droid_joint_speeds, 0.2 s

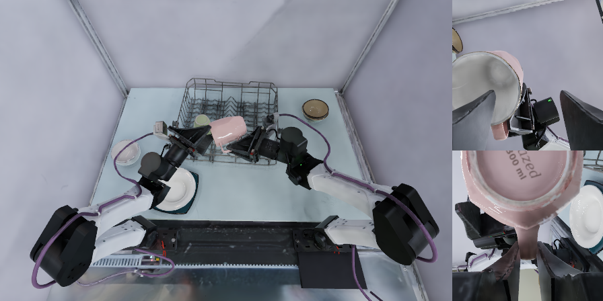R joints 36 75 37 29 -28 79, 248 10 254, 43 89 -12, 7 -16 -98, 15. L joints -30 64 19 59 7 -86, 277 85 296, 78 -58 24, -25 6 97, 69. Camera -119 12 855, 51 2 -86, 1 -100 -2

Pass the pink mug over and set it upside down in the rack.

[0.00, 0.00, 0.03, -0.06, 0.01, -0.03, 1.00, 0.14, -0.80, -0.23, -0.68, 0.00, -0.01, 0.16]
